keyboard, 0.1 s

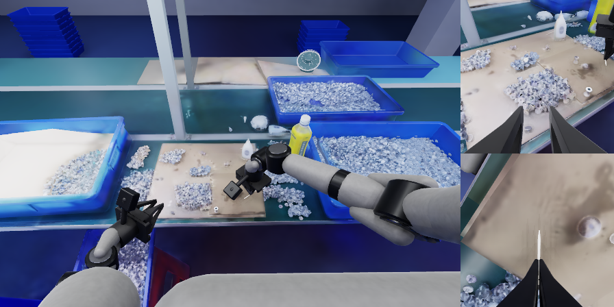R 77 644 455, 0 100 1, -66 0 75, 0. L -200 550 343, 47 29 84, 87 0 -49, 23. Base. Camera 690, 0 71 70, 100 -1 0

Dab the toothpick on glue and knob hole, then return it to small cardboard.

R> d6 f5 w1 e1 x1
